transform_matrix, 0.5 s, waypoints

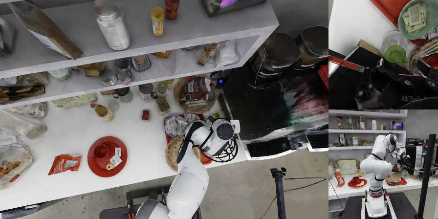R 590 -502 170, 23 -26 -94, 76 65 0, 88. Camera 456 -149 1209, 25 -4 -97, -15 -99 1
matrix: -0.610 0.760 0.226 0.590 0.714 0.650 -0.261 -0.502 -0.345 0.003 -0.939 0.170; gripper: 0.088

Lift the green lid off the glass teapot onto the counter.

matrix: -0.610 0.760 0.224 0.605 0.715 0.649 -0.259 -0.524 -0.342 0.002 -0.940 0.106
